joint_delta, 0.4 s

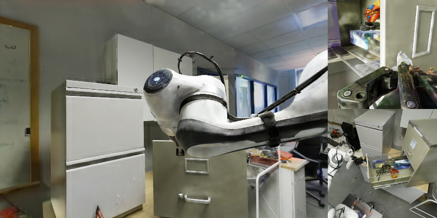R joints 3 -23 28 -117 -46 100 -2, 479 101 414, 48 -66 -58, -37 45 -82, 0. Camera 36 510 545, 82 -58 2, -58 -82 -2

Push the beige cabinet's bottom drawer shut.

R486502478482468542488500
